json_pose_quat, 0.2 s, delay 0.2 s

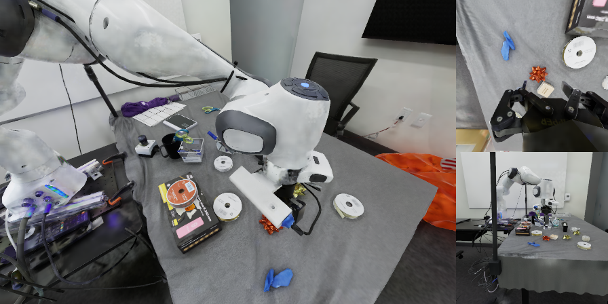R 524 -527 101, 0 0 -100, 0 100 0, 88. Camera 307 -655 536, 40 62 -67, 81 -58 -6
{"arm": {"position": [0.524, -0.527, 0.101], "rotation": [0.002, -0.002, -1.000, -0.001], "gripper": 0.088}}

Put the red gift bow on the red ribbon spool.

{"arm": {"position": [0.531, -0.534, 0.060], "rotation": [0.002, -0.002, -1.000, 0.000]}}
